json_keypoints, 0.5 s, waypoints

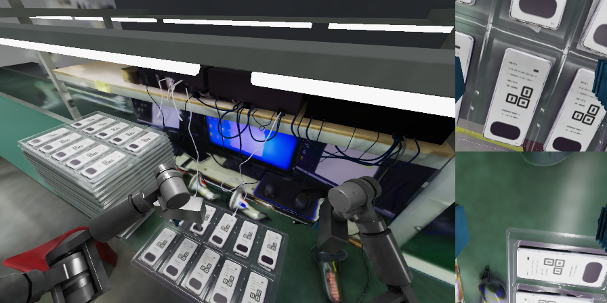R 384 -300 127, 14 5 -99, -92 36 -11, 74. L 428 141 134, 16 -3 -99, -15 -99 0, 74. Base. Camera 57 0 741, 80 0 -60, 0 -100 0
{"right": {"points": [368.0, -305.7, 246.0, 427.7, -317.2, 132.4, 340.8, -283.0, 122.1]}, "left": {"points": [409.1, 144.0, 252.4, 420.7, 94.4, 134.1, 435.1, 187.3, 133.8]}, "base": [0.0, 0.0, 0.000]}

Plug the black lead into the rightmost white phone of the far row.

{"right": {"points": [367.8, -305.8, 246.1, 427.9, -316.6, 132.6, 340.7, -283.0, 122.2]}, "left": {"points": [409.2, 144.1, 252.3, 420.8, 94.0, 134.1, 434.9, 186.9, 133.5]}, "base": [25.2, -3.9, 0.020]}
